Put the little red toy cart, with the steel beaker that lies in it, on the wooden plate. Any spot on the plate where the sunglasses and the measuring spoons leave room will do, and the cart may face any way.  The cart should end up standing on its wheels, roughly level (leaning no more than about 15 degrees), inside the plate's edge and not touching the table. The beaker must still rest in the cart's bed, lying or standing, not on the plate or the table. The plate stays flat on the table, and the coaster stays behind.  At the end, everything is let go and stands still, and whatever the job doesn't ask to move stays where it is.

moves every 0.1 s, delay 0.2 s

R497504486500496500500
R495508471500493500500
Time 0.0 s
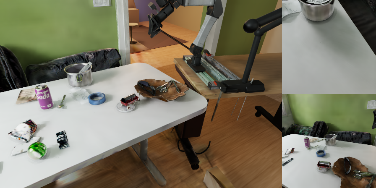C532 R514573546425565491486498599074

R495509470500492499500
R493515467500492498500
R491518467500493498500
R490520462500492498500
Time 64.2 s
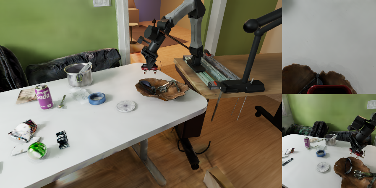C532 R514610498449586496510511599047

R530493473496507501490
R529494472496506501490
R528494471496506501490
R526494470496506502490
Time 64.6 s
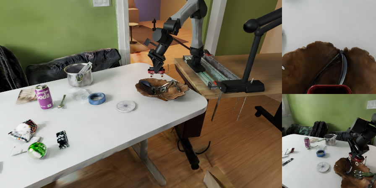C532 R524610487450586493511514598047

R522504471496506502490
R517514475497506502490
R512520481497506501490
R505514489498506502490
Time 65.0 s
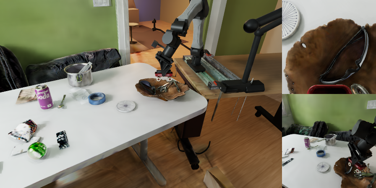C532 R532611477450586491512518598047

R501514496498505502490
R499515500499504503490
R500519502500504502490
R500519503500503502490
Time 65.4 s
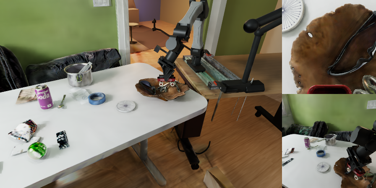C532 R534616473449586490514520597046

R500515503500503502490
R500511502500502502490
R499510501499502502490
R500511502
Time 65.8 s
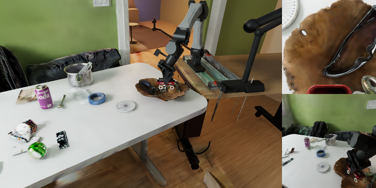C532 R534620473449586491516520597046

R501513504
R501511504
R501508503
R501505502
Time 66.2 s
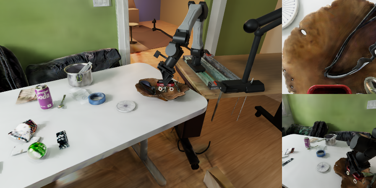C532 R533623473449585490515520597046

R501503503
R502504504
R502504504
R502503504
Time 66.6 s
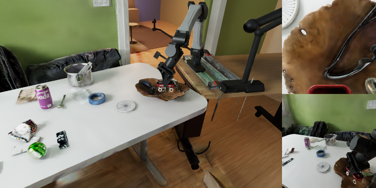C532 R533623472449585490516521596046

R501500503
hold
hold
R500498499
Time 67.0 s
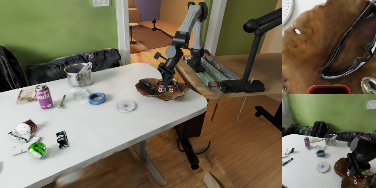C532 R534625474448585492517520596046

R500497499
R500497499
R500498499
R500498500
R500498500
R500498500
R500498500
R499498499
R500498499
R500498499
R499498499
R499498500
R499498499
R500498499
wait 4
R499504500
R498508501499500499490
R498513502
R499516502500499498490
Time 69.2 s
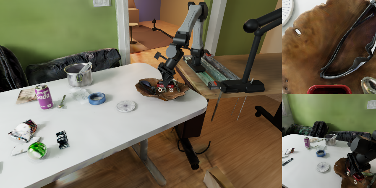C532 R533624473448585491517521596046

R500516502500499497490
R499517502500499497490
R499519504501499497490
R500520505502499497490
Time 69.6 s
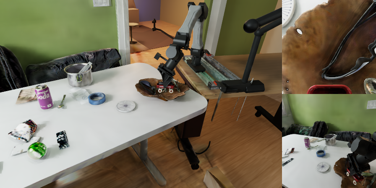C532 R533625473447584489516523596046

R501520505502499496490
R501521505502499496490
R501521505503499496490
R502520506504499496490
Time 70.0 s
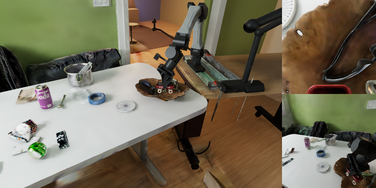C532 R532626473447584487516525596046

R502519505504499496490
R502517505503499496490
R502517505503499496490
R502517505503499496490
